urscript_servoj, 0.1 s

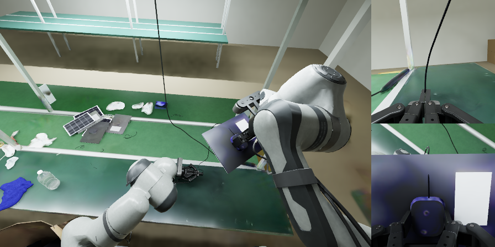R joints 19 -40 -13 -110 2 86 -33, 356 -251 631, 26 21 -94, 64 -77 0, 53. L joints -52 56 34 -114 -129 78 156, 499 -157 86, 0 -100 -4, -100 0 -9, 2. Camera -53 -59 1114, 70 3 -71, 8 -100 4
servoj([0.3326, -0.7043, -0.2275, -1.9221, 0.0392, 1.5093, -0.5763]) # right
rq_move(100) # right
servoj([-0.9131, 0.9802, 0.5886, -1.9954, -2.2435, 1.3690, 2.7311]) # left
rq_move(248) # left

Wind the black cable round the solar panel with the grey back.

servoj([0.3319, -0.6897, -0.2258, -1.9616, 0.0367, 1.5581, -0.5599]) # right
rq_move(216) # right
servoj([-0.9268, 0.9372, 0.6006, -2.0398, -2.2238, 1.3763, 2.7355]) # left
rq_move(255) # left
